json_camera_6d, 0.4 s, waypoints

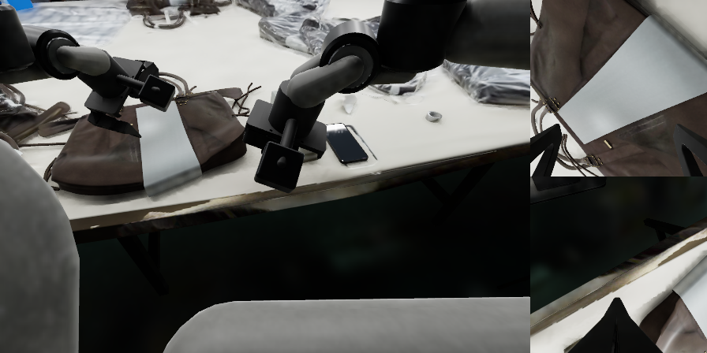R 6 -8 397, -28 67 69, -94 -34 -6, 0. L -234 -124 513, 16 31 94, -32 91 -25, 89. Base. Camera 452, 1 -70 -71
{"right": {"position": [0.006, -0.008, 0.397], "rotation": [-0.190, 0.666, -0.721, -0.940, -0.336, -0.063], "gripper": 0.000}, "left": {"position": [-0.234, -0.124, 0.513], "rotation": [0.933, 0.264, -0.246, -0.324, 0.912, -0.250], "gripper": 0.089}, "base": [0.000, 0.000, 0.000]}

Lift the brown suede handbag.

{"right": {"position": [0.006, -0.008, 0.396], "rotation": [-0.189, 0.667, -0.721, -0.940, -0.336, -0.065], "gripper": 0.000}, "left": {"position": [-0.234, -0.124, 0.513], "rotation": [0.933, 0.263, -0.245, -0.323, 0.912, -0.251], "gripper": 0.089}, "base": [0.018, 0.009, 0.000]}
